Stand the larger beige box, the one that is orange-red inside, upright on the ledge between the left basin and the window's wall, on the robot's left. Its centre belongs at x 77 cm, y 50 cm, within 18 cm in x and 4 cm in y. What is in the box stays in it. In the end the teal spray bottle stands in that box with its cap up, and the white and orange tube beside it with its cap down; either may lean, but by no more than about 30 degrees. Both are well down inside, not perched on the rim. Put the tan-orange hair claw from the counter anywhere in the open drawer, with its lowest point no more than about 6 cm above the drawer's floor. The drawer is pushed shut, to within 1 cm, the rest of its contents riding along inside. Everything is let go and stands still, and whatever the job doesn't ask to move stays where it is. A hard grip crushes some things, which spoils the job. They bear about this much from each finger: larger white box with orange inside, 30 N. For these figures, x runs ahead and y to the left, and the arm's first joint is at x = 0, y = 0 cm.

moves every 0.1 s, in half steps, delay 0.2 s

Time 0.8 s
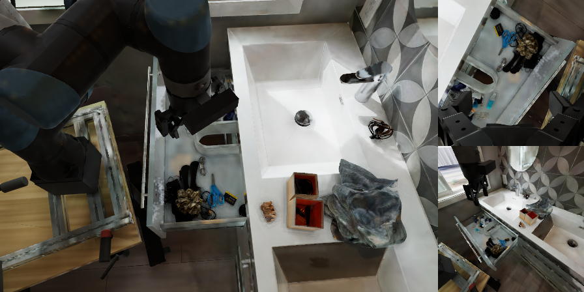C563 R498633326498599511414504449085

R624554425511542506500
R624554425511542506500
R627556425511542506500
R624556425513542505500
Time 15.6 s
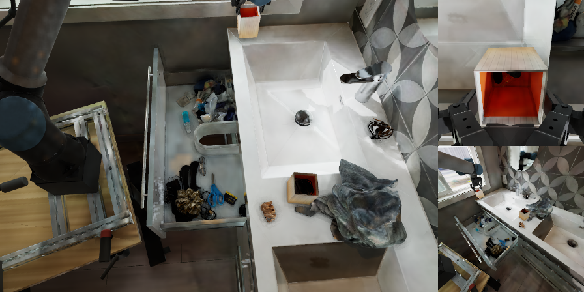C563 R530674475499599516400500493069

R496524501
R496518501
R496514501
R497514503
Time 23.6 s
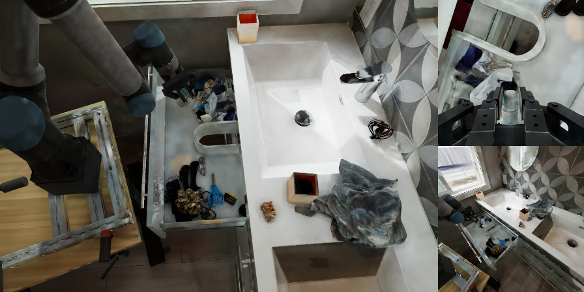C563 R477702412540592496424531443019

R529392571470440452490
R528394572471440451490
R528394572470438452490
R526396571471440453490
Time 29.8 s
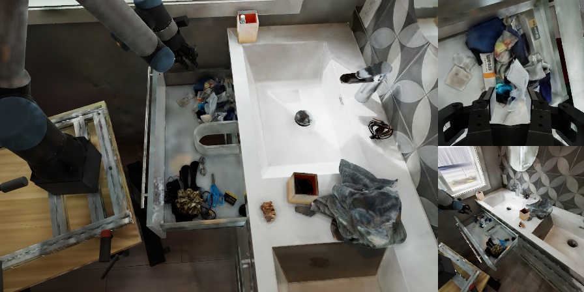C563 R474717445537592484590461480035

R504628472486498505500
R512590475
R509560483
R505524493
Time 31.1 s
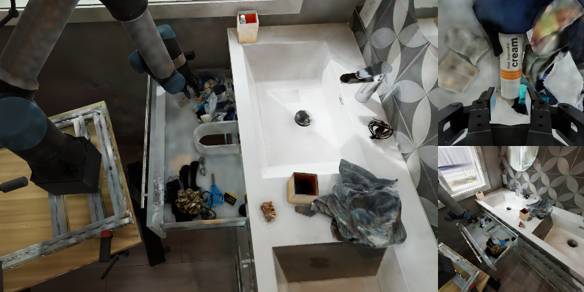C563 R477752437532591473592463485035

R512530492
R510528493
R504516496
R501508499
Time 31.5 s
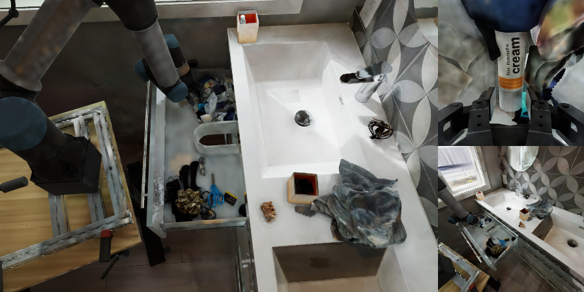C563 R479758435532591473592463485035

hold
hold
R500498500500500500465
R500498500500500500465
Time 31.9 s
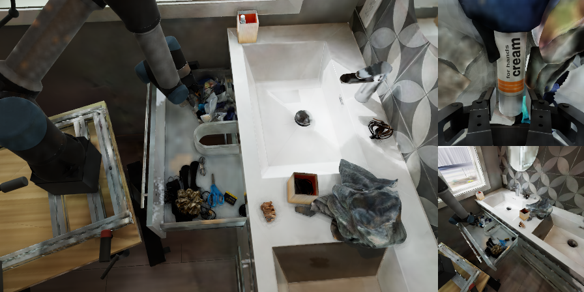C563 R479758435532591473592463485034

R500498500500500500467
R500498500500500500472
R500498500500500500472
R500498500500500500472
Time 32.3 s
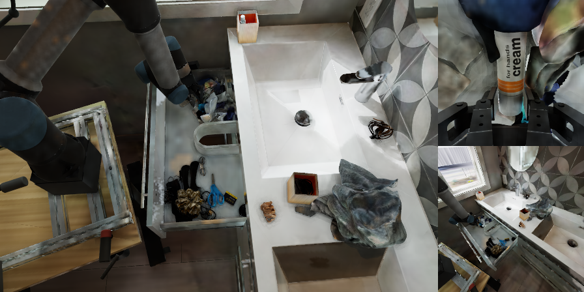C563 R479758435532591473592463485028

R496494501498506504490
R491492502497510508490
R480482505492524521490
R473476509489532529490
R471472507489534529490
R477476502492526524490
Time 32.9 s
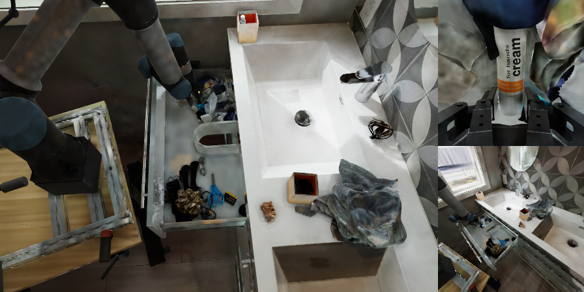C563 R475755435514592464593475472028

R477482472501510516490
R477488448509496510490
R478494420515480505490
R483496410515470505490
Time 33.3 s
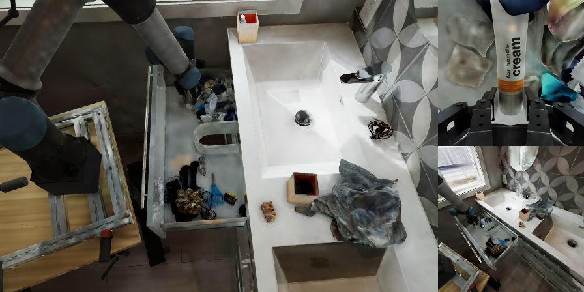C563 R470753430502593463593484467028

R489500399514458503490
R493502398513450502490
R497508405511452501490
R496514412508458500490
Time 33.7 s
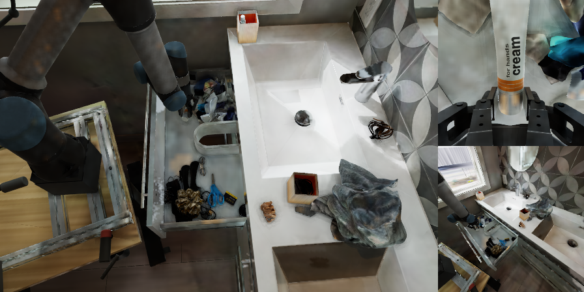C563 R468753410509596474599489493028

R497520440507476502490
R498522462504490502490
R499514487
R497508494
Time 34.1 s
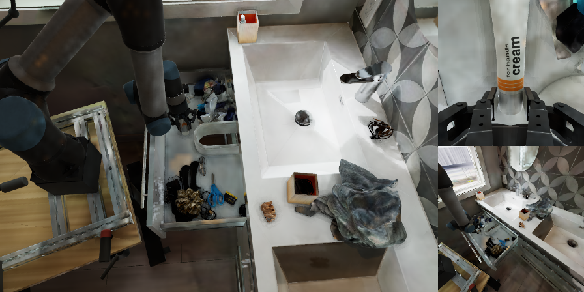C563 R468756401512597480599490507028

hold
hold
R499500499500500500519
R499500499500500500519
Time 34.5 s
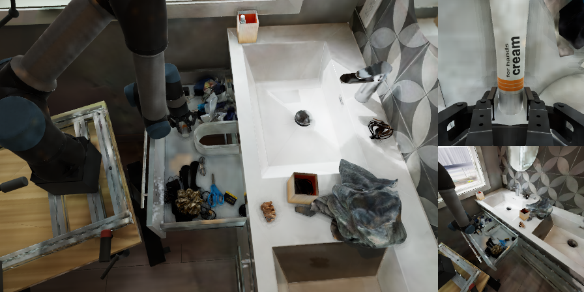C563 R467756400511597480599490507028

R499500499500500500519
R500500500500500500511
hold
hold
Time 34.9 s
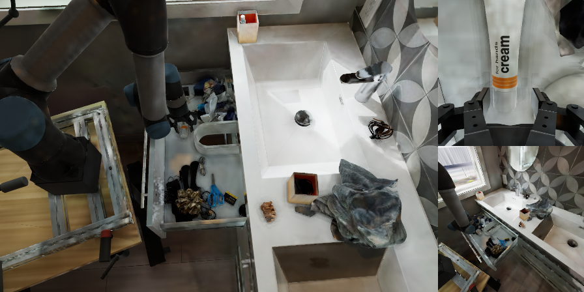C563 R467756400511597480599490507047

hold
R495500510494502505500
R493502520487504509500
R492504548468506513500
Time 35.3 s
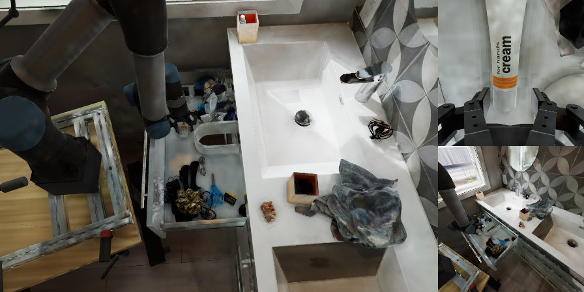C563 R467757401509597478599492506047

R492504572453506513500
R497502586447504507500
R499500582449502500500
R500506562470500497500
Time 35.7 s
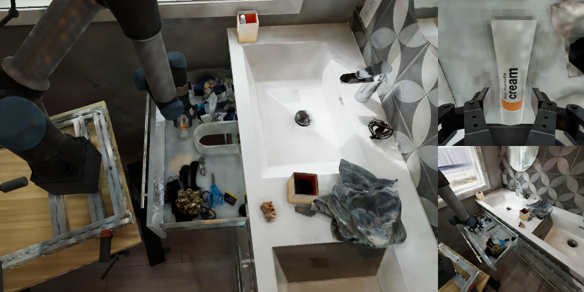C563 R465758411501589455600501504047

R499510547485500498500
R500510521
R500504508
hold
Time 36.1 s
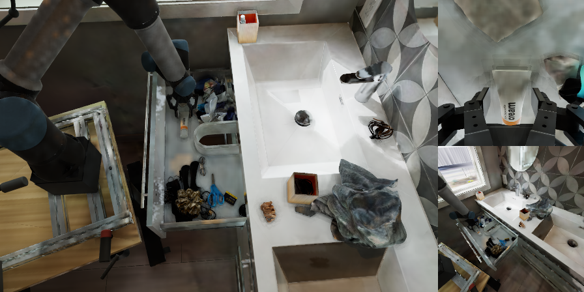C563 R465759420502582442600500504047

hold
R501498501500500500460
R501496501500500500460
R501496501500500500460
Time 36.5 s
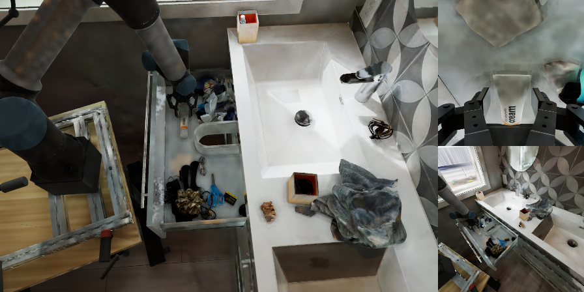C563 R465759420502582442600500504045

R501498501501500499466
R501498501501500499466
R501498501500500500466
hold
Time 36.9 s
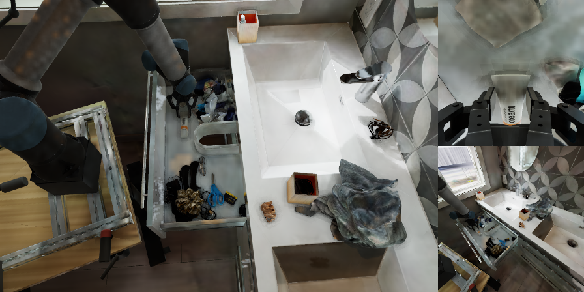C563 R465759420502582443600500504034

hold
hold
hold
R500484500
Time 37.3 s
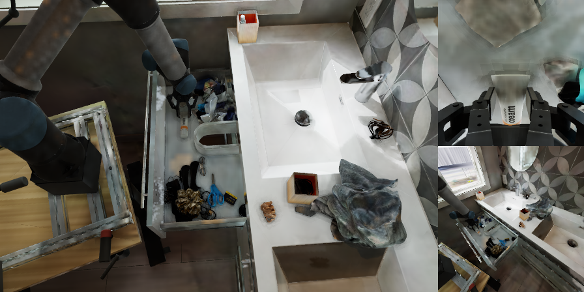C563 R465759420502582442600500504034

R501470499
R507432502506500500490
R511406503511500501490
R524372508528500501490
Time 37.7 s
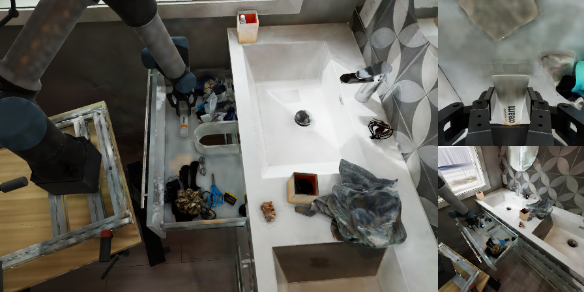C563 R466751420502583444600500504034

R531362510540500502490
R538352514550500501490
R537354517550502501490
R540354520552502501490
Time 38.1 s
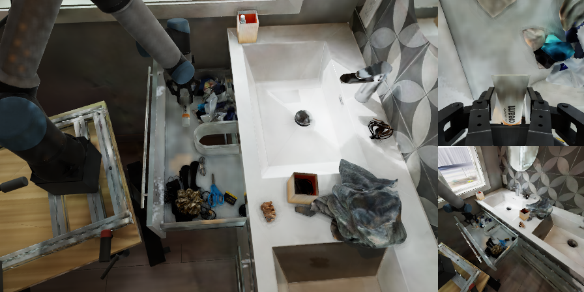C563 R470729422501593463600500504034

R543354520555502501490
R546354523561500501490
R545356526565502500490
R548358529568502503490
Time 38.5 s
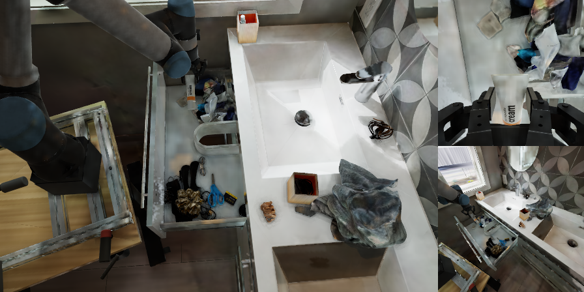C563 R478702427501600497600500502034

R548358529569502502490
R552358531566500502490
R554358532565500500490
R563364540557500503490
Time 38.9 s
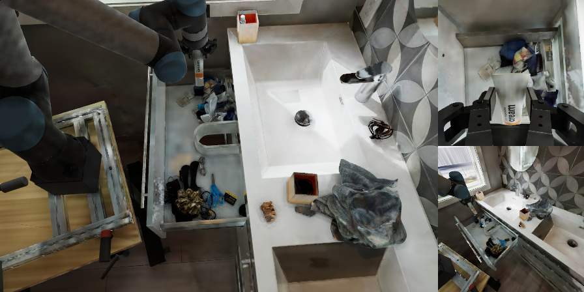C563 R488672433500589545600500501034

R573370544551502502490
R577390549537502502490
R576410547527500500490
R556444535514500501490
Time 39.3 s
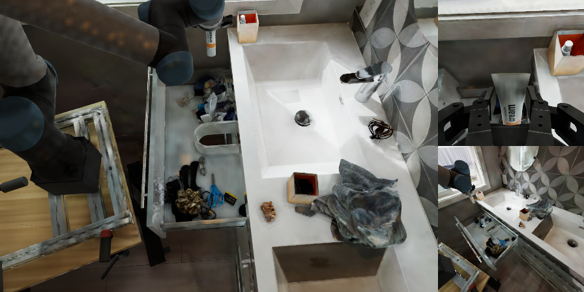C563 R501649442500572570600500501034

R539466522510500502490
R517490509
R507498505
R501506501
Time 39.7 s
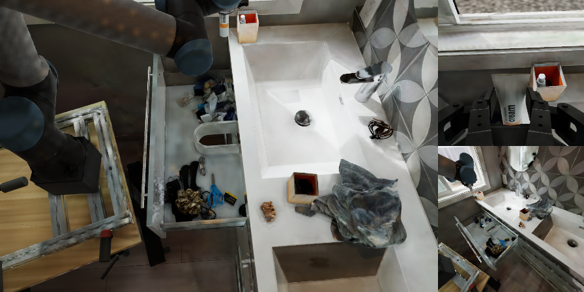C563 R507642446499568574600500501034

R501506501
R501506501
R500504500
hold
hold
